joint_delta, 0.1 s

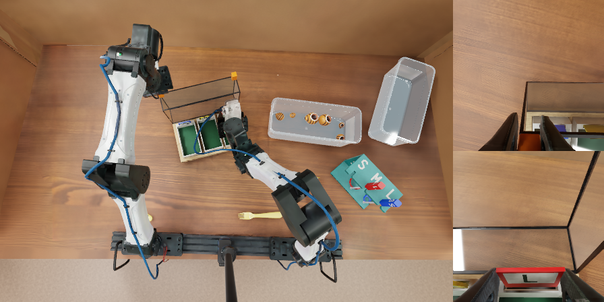R joints 35 118 60 28 15 10, 459 14 80, 83 26 -49, 29 -96 -2, 42. L joints -5 131 138 -82 -6 -20, 491 231 188, 25 9 -96, 29 -96 -1, 16. Camera 156 9 862, 20 0 -98, 4 -100 0

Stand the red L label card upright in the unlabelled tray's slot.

R501503500507499501489 L497502498493507503495
